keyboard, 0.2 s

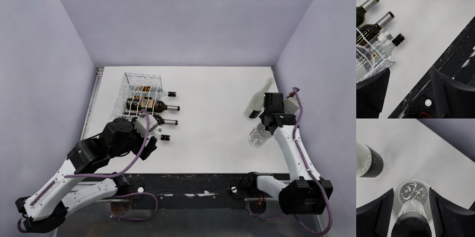R 436 778 429, 61 64 47, 61 0 -79, 54. L -107 686 294, 61 58 54, 66 1 -75, 66. Camera 961, 0 87 49, 100 0 0

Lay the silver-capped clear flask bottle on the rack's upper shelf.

R> x40 L> x1
